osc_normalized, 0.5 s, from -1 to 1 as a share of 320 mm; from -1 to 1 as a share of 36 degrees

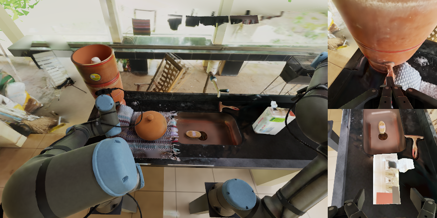R 454 -769 275, -2 47 -88, 100 -6 -6, 88. L 481 371 188, 58 27 -77, 42 -91 0, 0. Camera -97 21 894, 63 0 -78, 2 -100 2

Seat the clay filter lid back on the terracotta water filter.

[0.000, 0.000, 0.000, 0.000, 0.000, 0.000, -1.00, -0.022, -0.008, 0.069, -0.002, 0.004, 0.000, -0.15]
